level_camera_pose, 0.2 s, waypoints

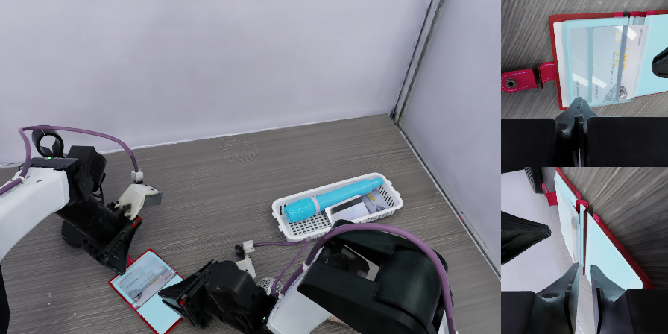R -145 720 347, -70 45 56, 35 89 -27, 10. L -237 700 396, 39 92 6, 71 -26 -65, 0. Camera 741, 0 73 68, 100 -1 0
R464680337430545556535589473010 L441675349539592506571474435000

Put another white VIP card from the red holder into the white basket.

R463680338431544557535590472012 L441675349539592505571474435000
